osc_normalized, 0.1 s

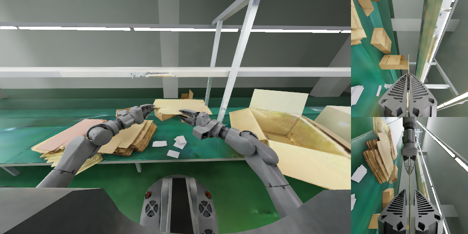R 285 -9 325, 70 72 1, 0 -1 100, 27. L 381 175 325, 85 -53 0, 0 1 100, 3. Base. Head 0 30. Camera -236 26 609, 86 0 -51, 0 -100 0

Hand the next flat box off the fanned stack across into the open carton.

[0.012, 0.013, 0.000, 0.000, 0.000, 0.000, 0.54, 0.000, 0.000, 0.000, 0.000, 0.000, 0.000, 1.00, 0.000, 0.000, 0.000, 0.000, 0.000]
